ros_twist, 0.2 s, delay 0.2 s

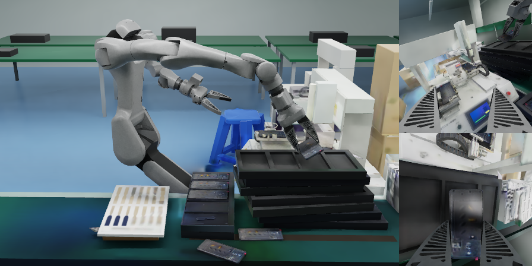R 811 -130 303, 51 12 -85, 78 35 52, 70. L 367 255 307, 94 -1 -35, -11 -96 -27, 119. Camera 948 -1736 922, -32 88 -34, 94 34 0

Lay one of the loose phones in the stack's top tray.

right_twist: {linear: {x: 0.017, y: 0.012, z: -0.003}, angular: {x: 0.03, y: 0.01, z: -0.08}}
right_gripper: {position: 0.060}
left_twist: {linear: {x: 0.000, y: 0.000, z: 0.000}, angular: {x: 0.00, y: 0.00, z: 0.00}}
left_gripper: {position: 0.119}
